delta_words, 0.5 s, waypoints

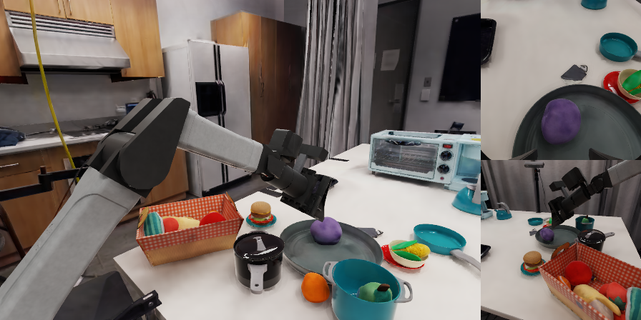R 170 313 593, 69 57 43, 53 -1 -84, 61. Camera 423, -1 26 96, 100 4 0

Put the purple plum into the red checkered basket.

R right 44 down 39 away 30 tipleft 1 open 13
